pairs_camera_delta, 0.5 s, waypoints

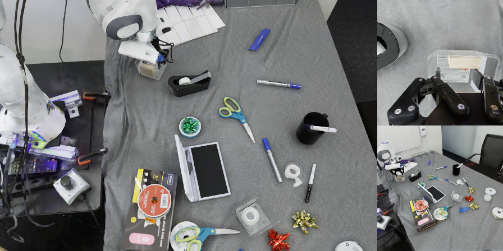R -138 -234 1232, 1 45 89, -93 -32 17, 60. Camera 1046, 0 -45 -89

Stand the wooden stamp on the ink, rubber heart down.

position x=-2 y=-1 z=-2 rotation rx=-0.1 ry=-0.4 rz=+0.3
